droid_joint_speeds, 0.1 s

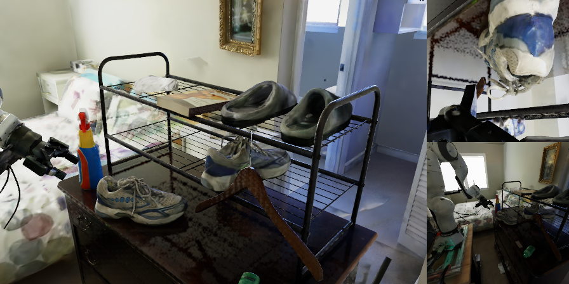R joints 40 7 16 -139 -64 112 145, 394 248 147, 59 -56 -58, 69 72 1, 88. Camera 112 -642 576, 63 68 -38, 73 -68 0

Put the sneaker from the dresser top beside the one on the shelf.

[0.00, -0.02, 0.00, 0.00, 0.01, 0.00, -0.01, 0.00]
